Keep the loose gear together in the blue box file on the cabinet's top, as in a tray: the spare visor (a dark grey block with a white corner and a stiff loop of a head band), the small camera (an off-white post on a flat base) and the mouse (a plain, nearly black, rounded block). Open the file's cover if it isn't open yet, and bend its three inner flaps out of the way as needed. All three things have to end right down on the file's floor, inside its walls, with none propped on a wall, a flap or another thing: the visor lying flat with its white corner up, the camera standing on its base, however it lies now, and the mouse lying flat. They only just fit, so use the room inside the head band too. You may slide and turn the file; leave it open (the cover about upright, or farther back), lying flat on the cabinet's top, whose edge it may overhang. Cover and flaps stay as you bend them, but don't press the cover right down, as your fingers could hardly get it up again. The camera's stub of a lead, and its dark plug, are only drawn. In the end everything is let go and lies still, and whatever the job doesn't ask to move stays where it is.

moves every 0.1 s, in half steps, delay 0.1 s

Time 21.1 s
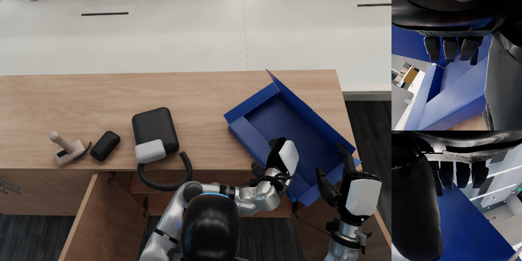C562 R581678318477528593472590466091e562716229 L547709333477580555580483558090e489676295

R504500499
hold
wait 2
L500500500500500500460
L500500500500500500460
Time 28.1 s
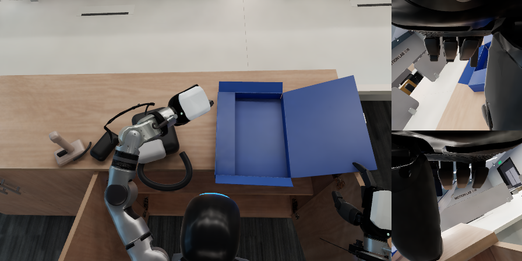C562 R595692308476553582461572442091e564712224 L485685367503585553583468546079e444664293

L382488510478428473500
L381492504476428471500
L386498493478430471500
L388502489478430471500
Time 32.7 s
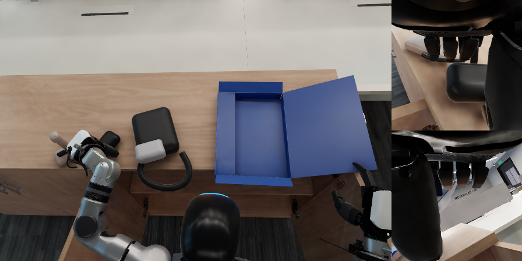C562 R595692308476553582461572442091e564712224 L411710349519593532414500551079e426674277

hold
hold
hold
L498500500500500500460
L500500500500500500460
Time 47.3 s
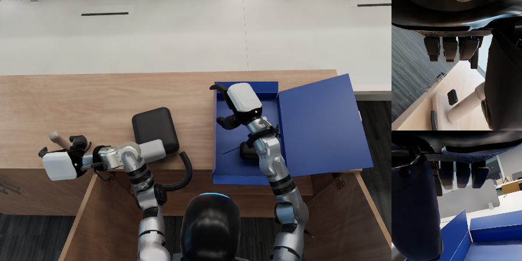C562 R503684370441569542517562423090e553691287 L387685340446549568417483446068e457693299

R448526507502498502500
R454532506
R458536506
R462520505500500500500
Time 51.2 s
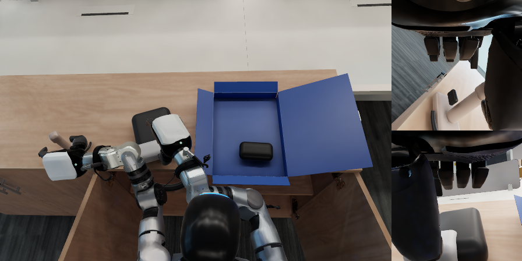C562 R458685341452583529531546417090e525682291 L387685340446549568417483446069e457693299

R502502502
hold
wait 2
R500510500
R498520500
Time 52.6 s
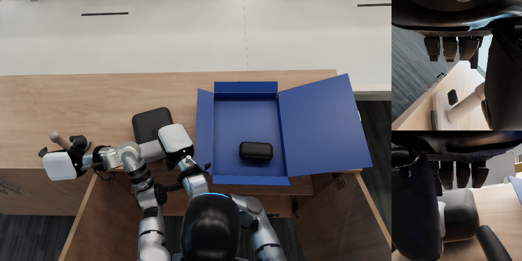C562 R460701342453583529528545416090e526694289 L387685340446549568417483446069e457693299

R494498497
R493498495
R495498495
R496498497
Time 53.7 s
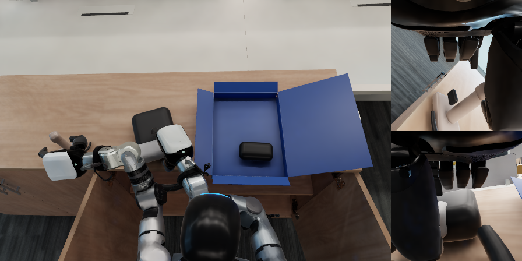C562 R459701341453583529530546417090e526694289 L387685340446549568417483446069e457693299

R497502496500500500460
R500500500500502500460
R500498500500502500460
R500498502500502500460
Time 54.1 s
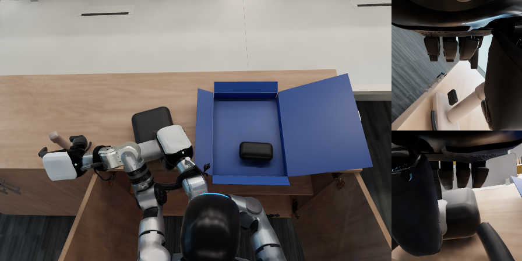C562 R459701341453583529530546417061e526694288 L387685340446549568417483446069e457693299

R500498502500500500460
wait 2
R502488500
R502480498
R498466502500502502490
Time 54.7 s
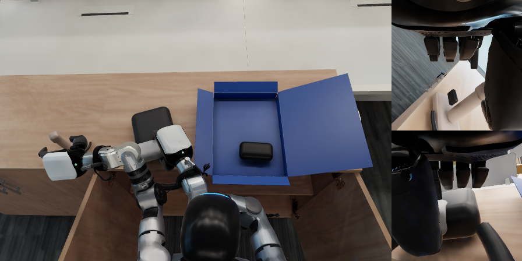C562 R459701341454584528530545416061e525693289 L387685340446549568417483446069e457693299

R497454508
R499442526504508503490
R499432538509510505490
R506428548511514505490
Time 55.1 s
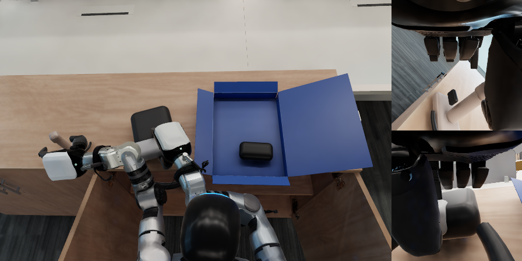C562 R458695342455585527528543414061e523687290 L387685340446549568417483446069e457693299

R508430547508514503490
R519430552510514501490
R525430555508514501490
R540432559508514501490
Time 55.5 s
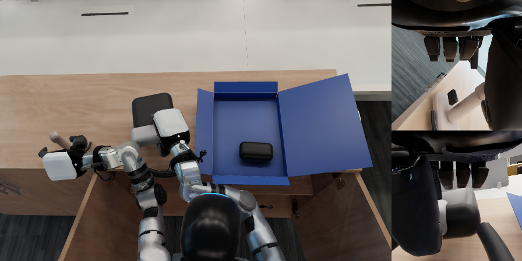C562 R459687349456585531523544413061e520681290 L387685340446549568417483446069e457693299

R553428566508514501490
R573424565506512501490
R587418563506512501490
R603420549506508501490
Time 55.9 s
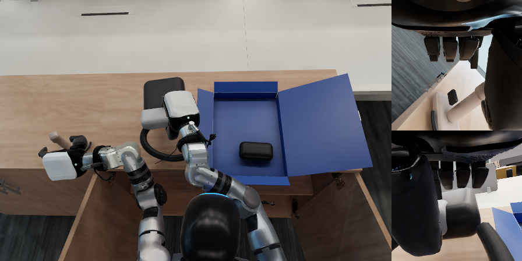C562 R472677361459585534514543411061e524673291 L387685340446549568417483446069e457693299

R610424538506506501490
R613434515508502499490
R609440500510498499490
R609448482512498498490
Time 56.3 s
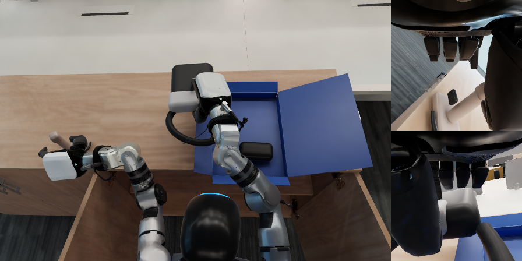C562 R495670366462585535508541409061e537669291 L387685340446549568417483446069e457693299

R605458472510498501490
R604470464510500501490
R602476460510502501490
R599486457510504501490
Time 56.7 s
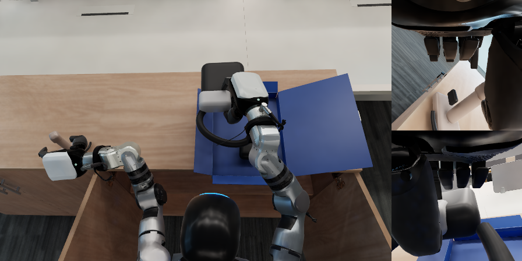C562 R518669362464586537505541409061e553673288 L387685340446549568417483446069e457693299

R595496455510506503490
R578512463512506502490
R561522472512506502490
R536526485515504504490
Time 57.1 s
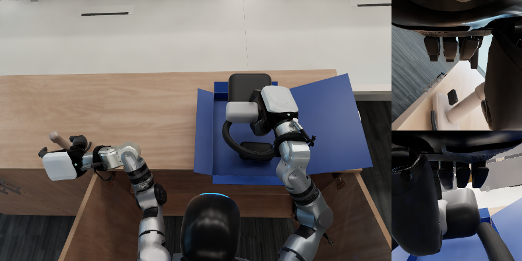C562 R534676356467587537501540408061e565679282 L387685340446549568417483446069e457693299

R524524495517502504490
R514506502517502504490
R510490503516502502490
R509470505516502502490
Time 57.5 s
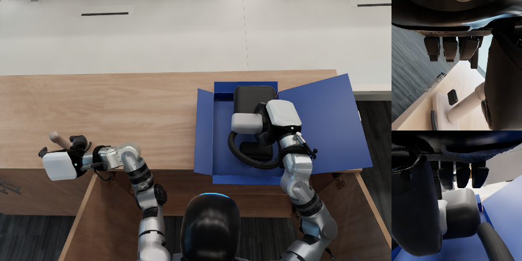C562 R537688354467586538499540408061e569687277 L387685340446549568417483446069e457693299

R507464505516502502490
R507464505514502502490
R507466505512502502490
R509466505512502502490
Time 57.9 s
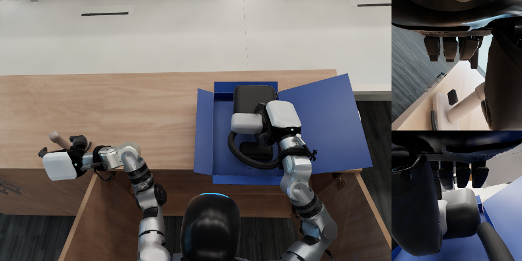C562 R537687354466586539499541409061e569688276 L387685340446549568417483446069e457693299

R509468505512502502490
R507472505510502501490
R504484503506502499490
R500494500
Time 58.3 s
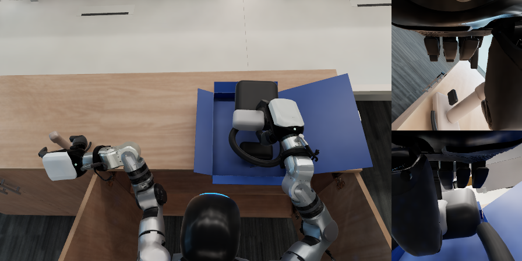C562 R538684355466583544498546411061e569688276 L387685340446549568417483446069e457693299

hold
hold
hold
hold
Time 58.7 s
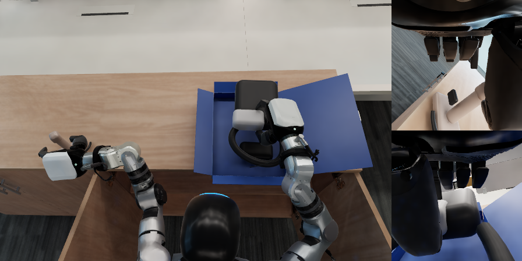C562 R538684354466583544498546411061e569688276 L387685340446549568417483446069e457693299

hold
R502504498 L498502502500500500492
R503512496500500502490 L495504505500500500492
R503530496 L490514513
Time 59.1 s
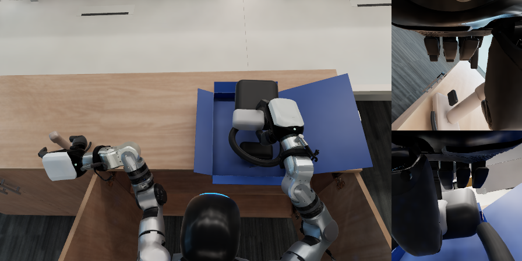C562 R538684354467583544498546411061e570689275 L386685340445549568418483446069e457692299

R503544496 L487522520
R498550498 L481530527500504498500
R494548499 L478538535
R496538503498496500490 L479536537
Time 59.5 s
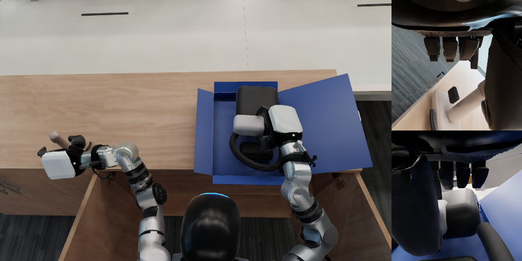C562 R539693354466584543497545411061e570693273 L383690343446550568417483447068e457692299

R498530502494498501490 L480530531
R499522504 L485520520
R498526500494500503490 L490512515
R498520500 L495504509
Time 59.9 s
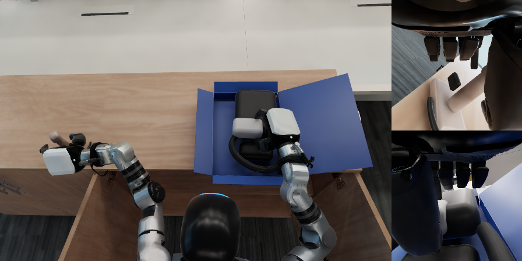C562 R539697354466584542497543410061e570695272 L380695347447550568417483447068e456690299

R498514498 L499498504
R498510498 L498494500
R496508499 L500494502
R496508499 L500494502
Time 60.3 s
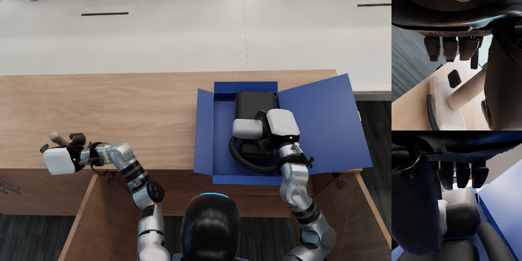C562 R539698354466585541497543410061e570695272 L380696347447550568416483448068e455690299

R496508499 L498494500
R498506498 L500496500
R498506498
R498504498
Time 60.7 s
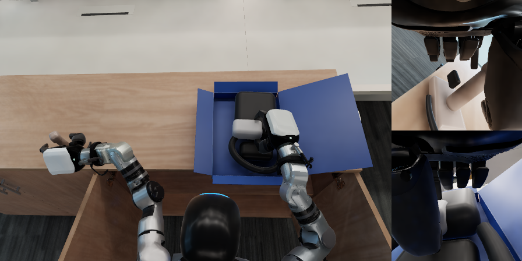C562 R539698354466585541497543410061e570696272 L380695348447550568417483447068e455690299

hold
R498504498
hold
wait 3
R500500500500500500521 L500500500500500500460
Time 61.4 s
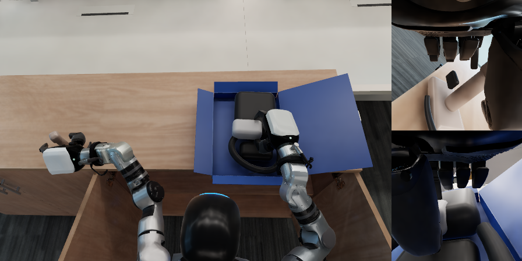C562 R539698354466585541497543410061e570696272 L380695348447549569417484447068e455690299

R500498500500500500521 L500500500500500500460
R500498500500500500515 L500500500500500500462
R500502498498500500505 L500498500500500500477
R500494498 L500498500500500500479
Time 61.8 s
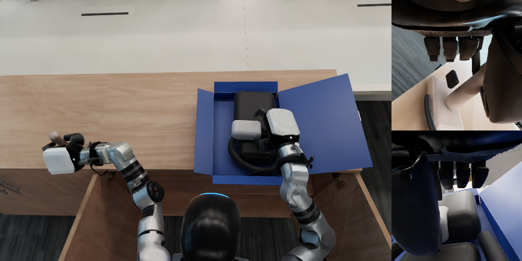C562 R539697354465584542497544410067e570695272 L380695348447549569416484448026e455690299

R500484498 L500498500500500500479
R500462498 L500498500500500500479
R502448498494502499500
R530452486490506497500 L498486500
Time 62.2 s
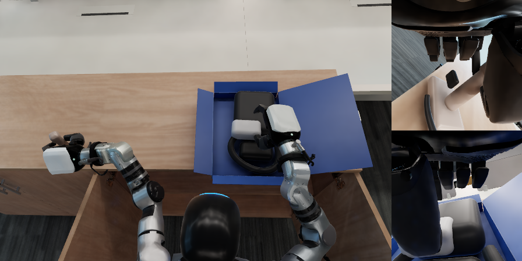C562 R538687355465582545498547412067e570691273 L380695348447550569416484448026e455689299

R559466472483508496500 L498476498
R595478453479510495500 L500454502500504502490
R613474441479510495500 L501432504501504504490
R608478435481510494500 L520424528501514506490
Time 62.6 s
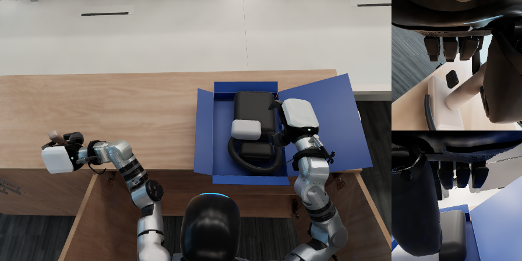C562 R553678348472587541495541409067e574683271 L380690348449551570415486449026e455686300

R595486439481510496500 L541430551501526506490
R562498453486506498500 L570434573499540506490
R544504468488506500500 L590430585501548506490
R522512483490502501500 L608428585501554506490
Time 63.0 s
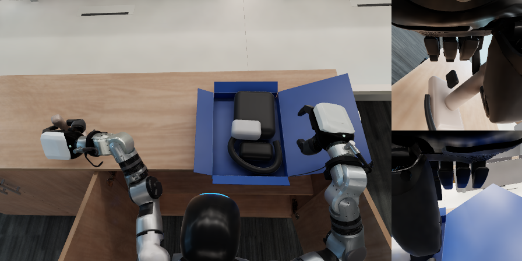C562 R566673340477589539492538408067e578678264 L390679358464550579407485467026e456680301

R513516490490502503500 L622432587501558504490
R505518495490502503500 L634432579501562504490
R505520495490502503500 L640432570503562504490
R505520495490502503500 L645436557503562504490
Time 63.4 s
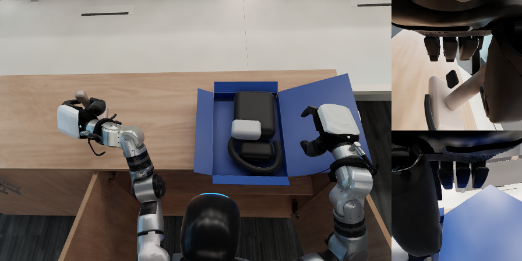C562 R566673340477590538492538408067e579677263 L412669372494551586401485502026e459676301

R507520495492502503500 L652434548504564501490
R504516497494502503500 L654436534504566503490
R502510498 L659438525504566501490
L663442513506568499490
